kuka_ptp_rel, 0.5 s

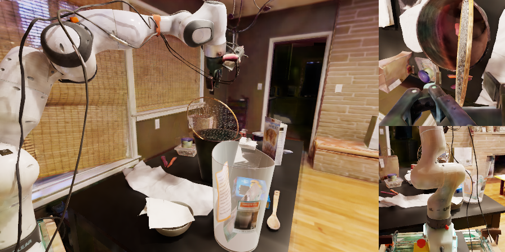R joints 17 26 -44 -65 43 102 -129, 745 -83 528, 42 29 -86, -85 -21 -48, 59. Camera 39 -619 553, 69 69 -22, 70 -71 0

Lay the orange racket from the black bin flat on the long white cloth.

PTP_REL {A1 -0.70, A2 0.54, A3 0.31, A4 0.62, A5 0.32, A6 -0.61, A7 -0.01}
GRIP(59.7)
